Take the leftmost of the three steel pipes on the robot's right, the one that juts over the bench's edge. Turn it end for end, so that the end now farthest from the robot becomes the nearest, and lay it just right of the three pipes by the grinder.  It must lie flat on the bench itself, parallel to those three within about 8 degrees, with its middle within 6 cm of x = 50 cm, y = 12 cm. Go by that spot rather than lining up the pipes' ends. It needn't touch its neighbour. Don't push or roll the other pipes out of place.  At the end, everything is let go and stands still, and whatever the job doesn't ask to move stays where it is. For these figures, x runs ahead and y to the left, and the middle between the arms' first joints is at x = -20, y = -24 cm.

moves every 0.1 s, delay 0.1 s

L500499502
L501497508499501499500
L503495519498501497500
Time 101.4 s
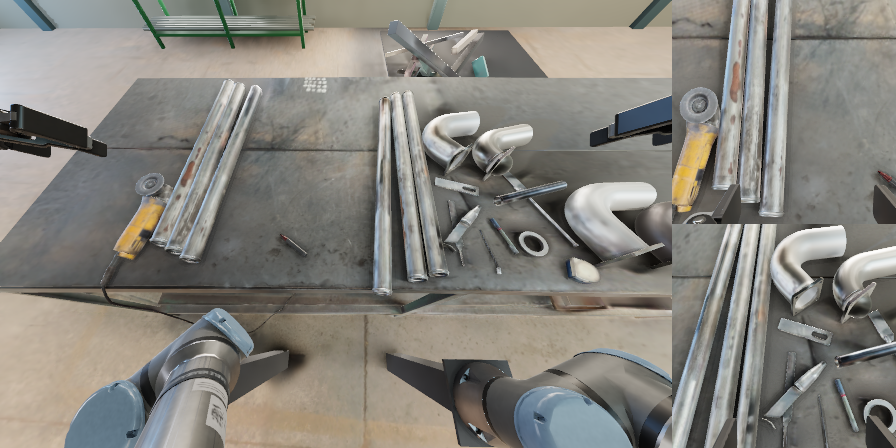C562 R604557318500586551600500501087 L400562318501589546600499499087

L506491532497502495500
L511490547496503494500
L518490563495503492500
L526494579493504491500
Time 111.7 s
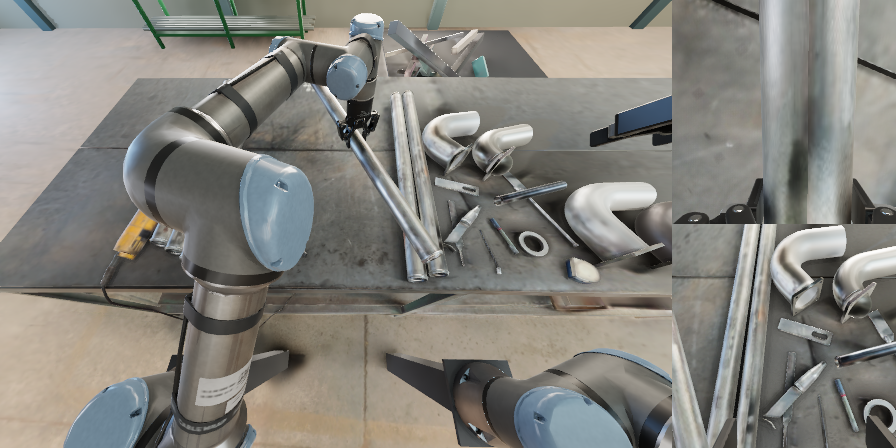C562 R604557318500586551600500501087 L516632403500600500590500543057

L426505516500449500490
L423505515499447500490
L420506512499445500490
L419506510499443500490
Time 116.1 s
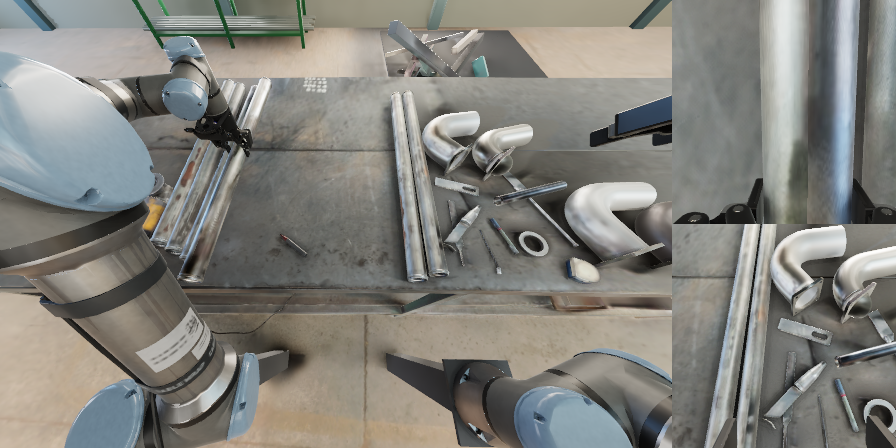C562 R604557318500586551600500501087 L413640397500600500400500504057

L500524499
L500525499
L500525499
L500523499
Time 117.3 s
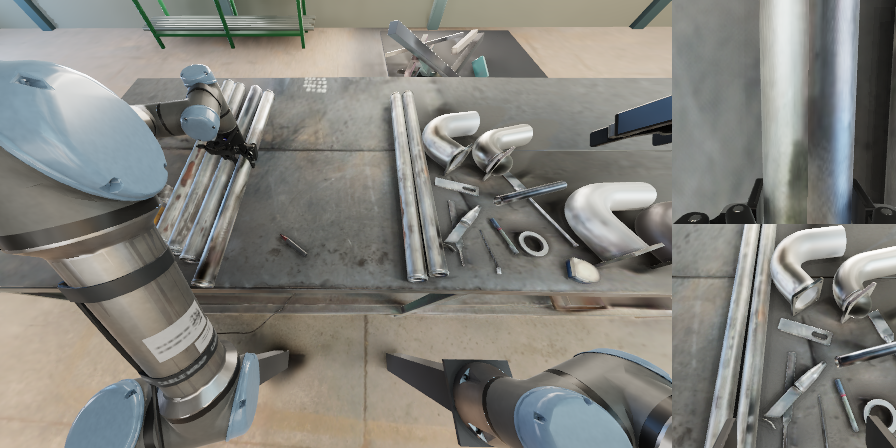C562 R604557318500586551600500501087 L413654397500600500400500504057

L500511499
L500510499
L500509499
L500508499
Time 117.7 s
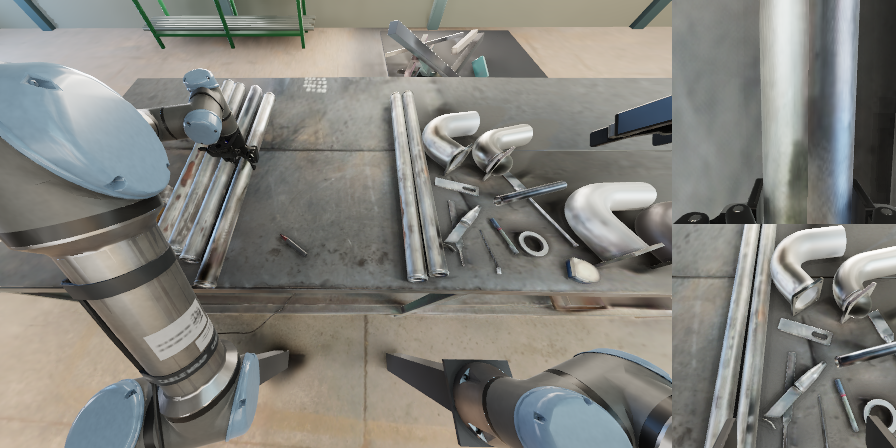C562 R604557318500586551600500501087 L413656397500600500400500504057

L500507499
L500507499
L500506499
L500506499
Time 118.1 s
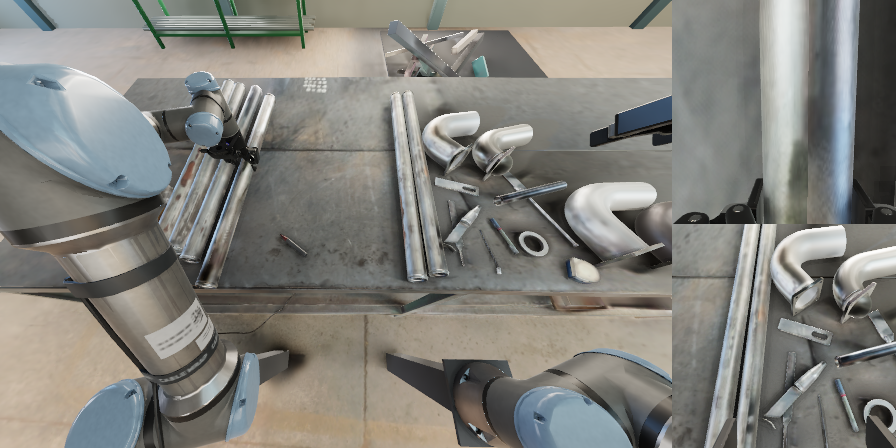C562 R604557318500586551600500501087 L413658397500600500400500504057

L500505499
L500505499
L500505499
L500505499
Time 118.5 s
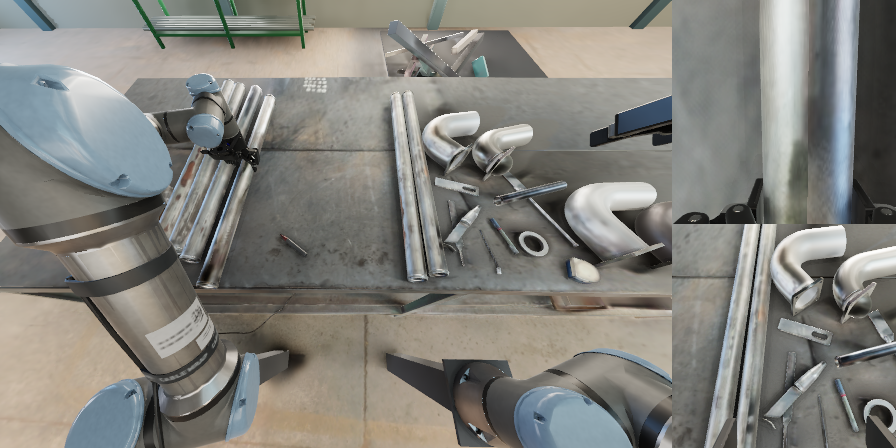C562 R604557318500586551600500501087 L413659397500600500400500504057

L500505499
L500505499
L500506499
L500506499
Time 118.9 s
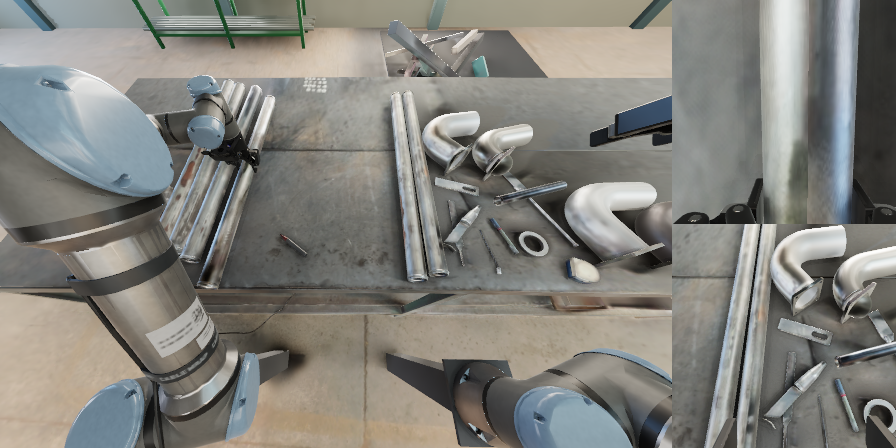C562 R604557318500586551600500501087 L413660397500600500400500504057

L500505499
L500503499
L500502499
hold
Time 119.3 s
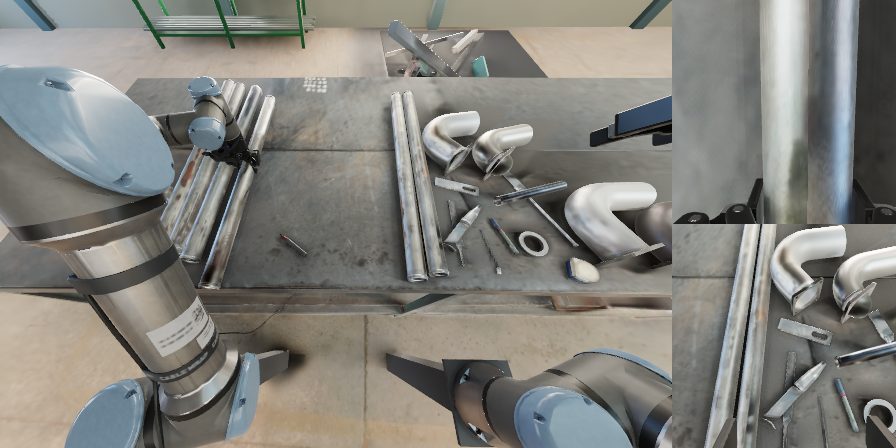C562 R604557318500586551600500501087 L413661397500600500400500504057

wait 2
L500500499500500500519
L500500500500500500519
L500499500500500500519
L500498500501500500519
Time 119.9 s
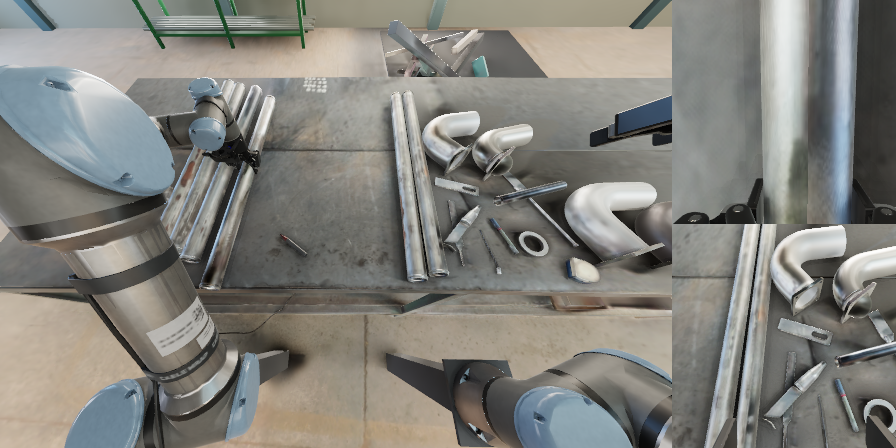C562 R604557318500586551600500501087 L413661397500600500400500504057

L500492500501500501519
L500486500500500500506
L500469499
L501453499
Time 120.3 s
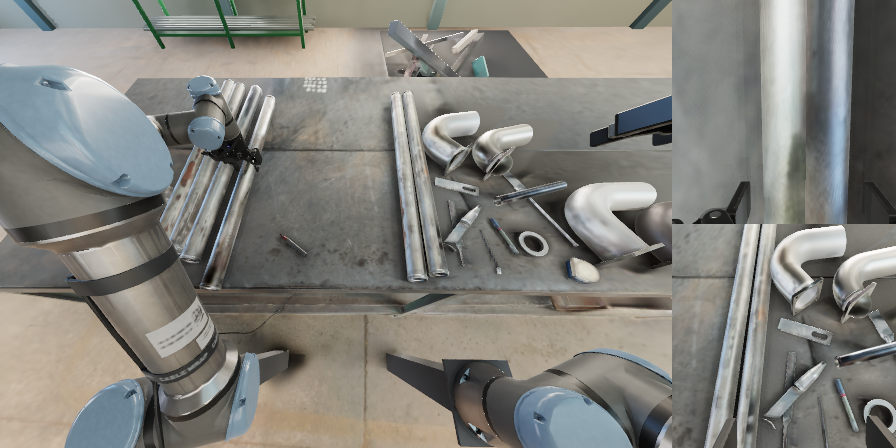C562 R604557318500586551600500501087 L413659397500600500400500504076

L501439500500500500511
L501431500500500500511
L501438499500500500511
L501448499500500500511
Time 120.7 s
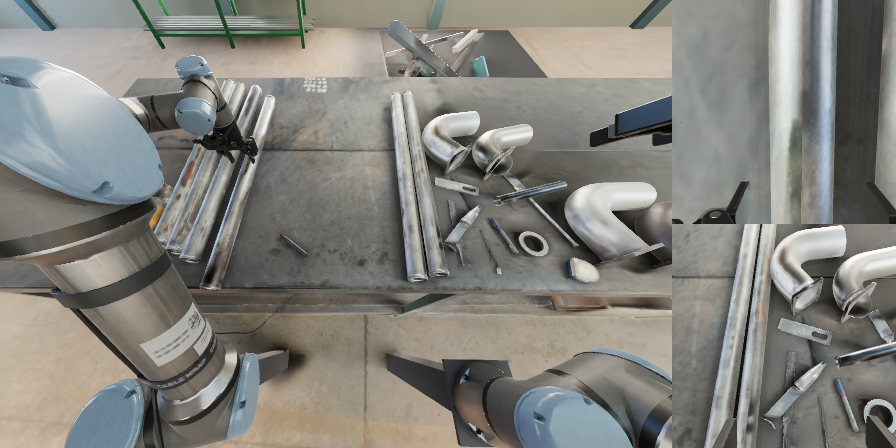C562 R604557318500586551600500501087 L413646397500600500400500504078

L501464499500500500507
L501478499
L501488499
L501494500
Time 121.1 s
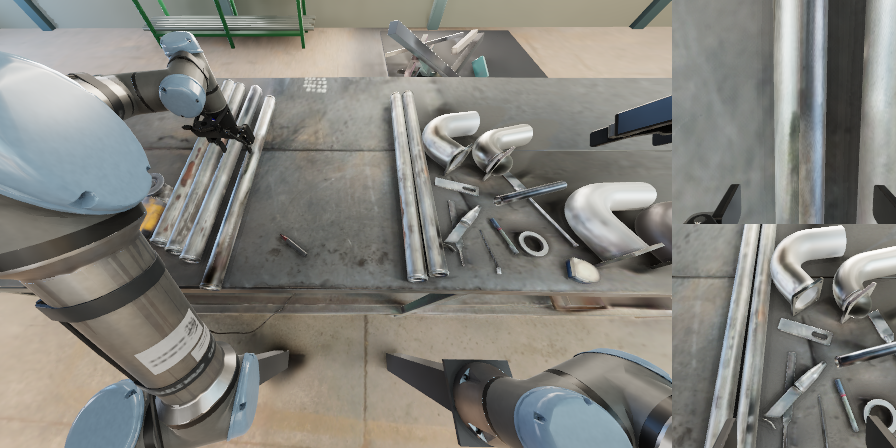C562 R604557318500586551600500501087 L413636397500600501400500504087

L501498500
hold
hold
L500502500
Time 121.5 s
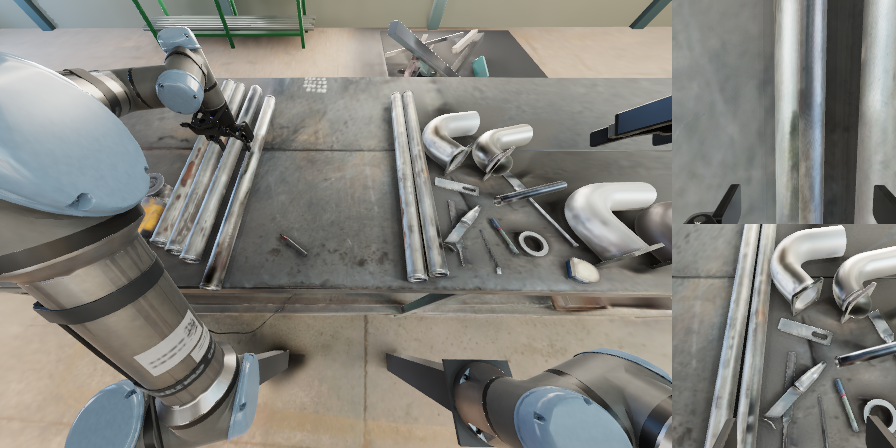C562 R604557318500586551600500501087 L413635397500600501400500504087

L500502500
L500502500
L500502500
L500502500
L500502499
L500502499
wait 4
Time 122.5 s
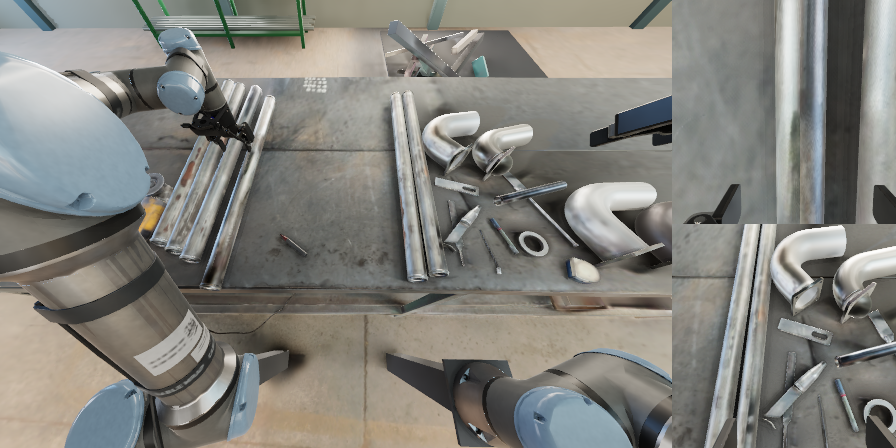C562 R604557318500586551600500501087 L413635397500600500400500504087

hold
hold
hold
hold
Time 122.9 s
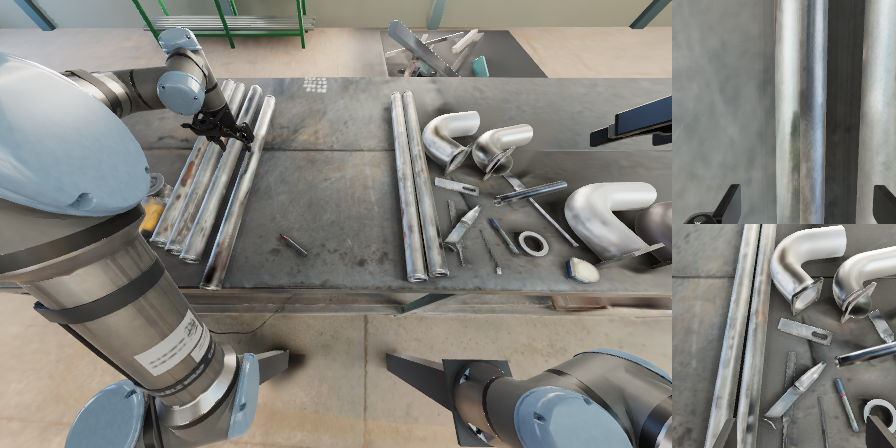C562 R604557318500586551600500501087 L413635397500600500400500504087

hold
hold
hold
hold
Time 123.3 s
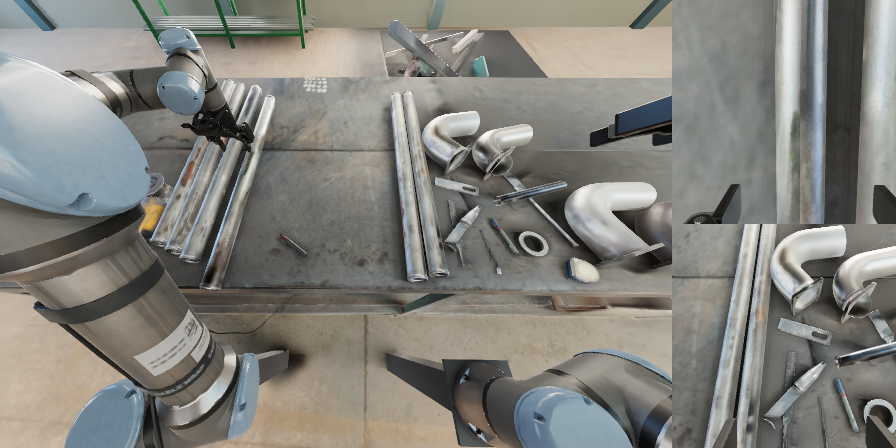C562 R604557318500586551600500501087 L413635397500600500400500504087

hold
hold
hold
hold
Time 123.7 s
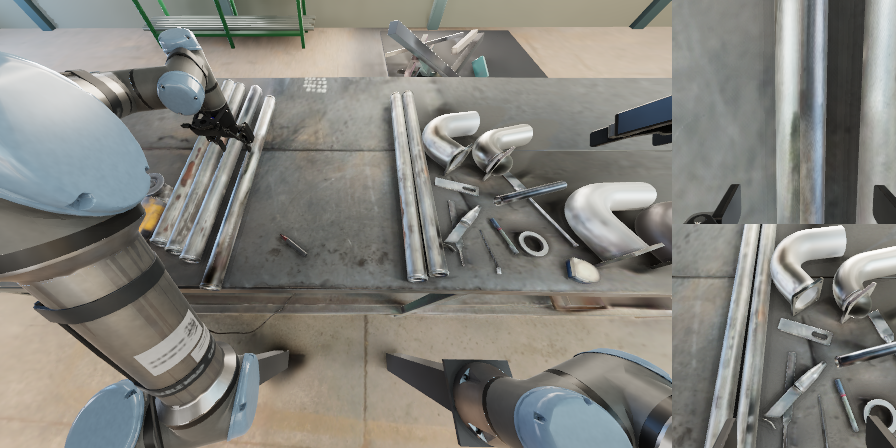C562 R604557318500586551600500501087 L413635397500600500400500504087

done
